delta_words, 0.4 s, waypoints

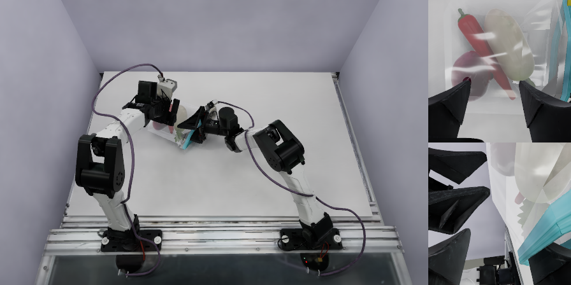R -119 882 569, -96 13 27, 13 99 -2, 69. L -184 863 622, 27 73 63, 92 -1 -39, 65. Camera 967, 0 86 50, 100 0 0

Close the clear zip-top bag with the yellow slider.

R down 3 tipaway 0 open 1 L right 0 close 1
